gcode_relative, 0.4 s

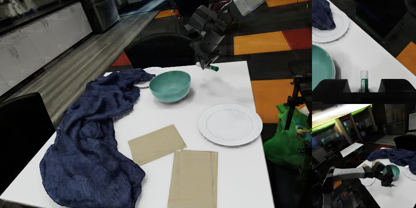R 504 -201 73, 44 -51 -74, -70 -71 7, 14. Camera 434 538 470, 33 -74 -59, -94 -24 -22

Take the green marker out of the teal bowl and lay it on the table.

G91 G1 X-9.6 Y-2.0 Z-50.2 A-0.1 B0.4 C0.1 S0.0
